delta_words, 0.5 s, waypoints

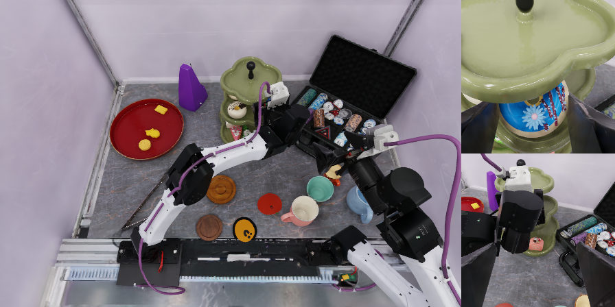R 225 576 359, -36 -4 93, 93 4 36, 87. L 85 738 604, -34 9 94, 94 -5 35, 65. Camera 954, -3 87 49, 100 3 0

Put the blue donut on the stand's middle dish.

R right 0 tipaway 0 L down 42 away 13 tipnear 2 cw 1 tipleft 2 close 11
